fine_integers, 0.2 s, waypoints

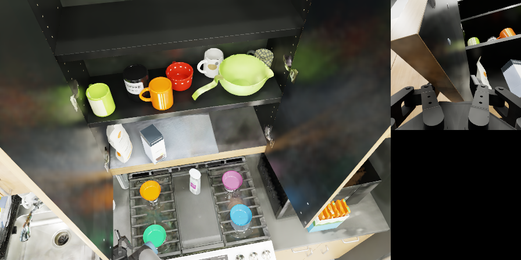R 329 231 525, 64 4 77, 14 -99 -6, 44. Camera -132 -1 1741, 58 -16 -80, -28 -96 -1
32851,23073,52532,-10193,148,-28083,4438

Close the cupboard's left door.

32325,18086,52711,-9512,961,-27126,4006
